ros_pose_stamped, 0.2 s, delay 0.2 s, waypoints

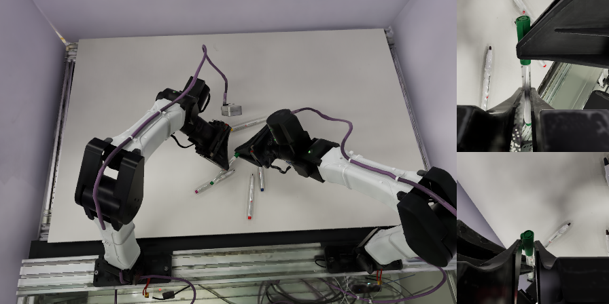R 293 1 95, 46 53 -71, -49 -52 -70, 14. L 257 50 96, -28 -68 -68, -49 -51 71, 9. Camera -9 60 884, 36 -2 -93, -5 -100 1
right_pose: {position: {x: 0.2933, y: 0.0012, z: 0.0950}, orientation: {x: -0.863, y: 0.335, z: -0.127, w: 0.356}}
right_gripper: {position: 0.0135}
left_pose: {position: {x: 0.2572, y: 0.0503, z: 0.0962}, orientation: {x: 0.867, y: -0.294, z: -0.028, w: 0.400}}
left_gripper: {position: 0.0091}

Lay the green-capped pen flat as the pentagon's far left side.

right_pose: {position: {x: 0.2917, y: 0.0034, z: 0.0938}, orientation: {x: -0.862, y: 0.338, z: -0.131, w: 0.354}}
right_gripper: {position: 0.0481}
left_pose: {position: {x: 0.2583, y: 0.0490, z: 0.0943}, orientation: {x: 0.870, y: -0.292, z: -0.040, w: 0.395}}
left_gripper: {position: 0.0000}
